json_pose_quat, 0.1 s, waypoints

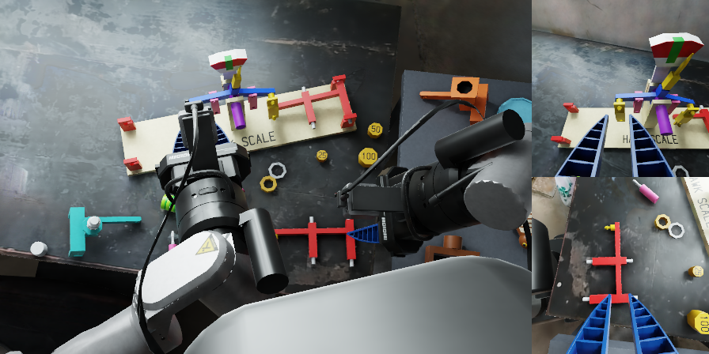R 260 -165 51, 10 49 -87, 98 -21 -1, 22. L 434 35 131, 87 -1 -50, -1 -100 0, 26. Camera 126 7 869, 28 -7 -96, -23 -97 0
{"right": {"position": [0.260, -0.165, 0.051], "rotation": [0.167, -0.752, -0.606, -0.198], "gripper": 0.022}, "left": {"position": [0.434, 0.035, 0.131], "rotation": [0.003, 0.865, -0.007, 0.502], "gripper": 0.026}}

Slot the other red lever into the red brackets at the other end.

{"right": {"position": [0.262, -0.151, 0.025], "rotation": [0.167, -0.751, -0.607, -0.197], "gripper": 0.021}, "left": {"position": [0.434, 0.035, 0.132], "rotation": [0.006, 0.865, -0.009, 0.501]}}
